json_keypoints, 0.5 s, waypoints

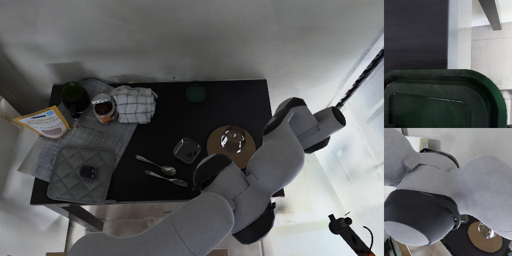R 478 -491 -3, -2 46 -89, 5 -88 -46, 76. Camera 13 -170 1126, 44 0 -90, 0 -100 0
{"arm": {"points": [481.2, -546.3, 103.7, 475.9, -448.4, 19.6, 480.6, -533.2, -24.8]}}

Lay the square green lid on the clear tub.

{"arm": {"points": [481.0, -544.3, 105.1, 476.0, -458.0, 14.4, 479.5, -522.2, -18.2]}}
